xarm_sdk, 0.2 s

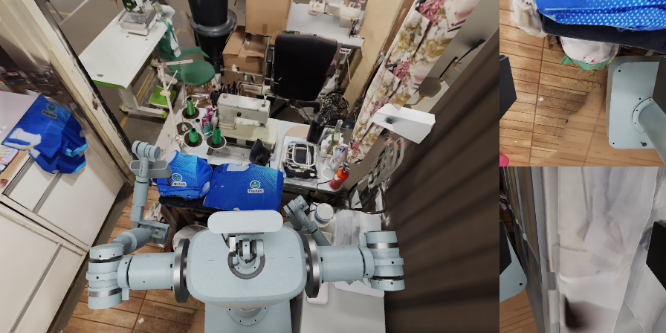R 206 -322 65, -22 -45 -86, -14 -86 49, 88. L 473 398 246, 2 -1 -100, -1 -100 1, 88. Camera -148 6 1431, 51 -3 -86, -4 -100 1
right.set_servo_cartesian([205.9, -321.9, 64.5, 150.4, 7.6, -13.2])
right.set_gripper_position(848)
left.set_servo_cartesian([472.8, 398.2, 245.6, 179.3, -0.9, -0.8])
left.set_gripper_position(846)

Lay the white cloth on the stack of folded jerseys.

right.set_servo_cartesian([210.4, -328.5, 53.3, 149.7, 10.5, -14.8])
right.set_gripper_position(840)
left.set_servo_cartesian([472.8, 397.9, 245.6, 179.2, -1.0, -0.8])
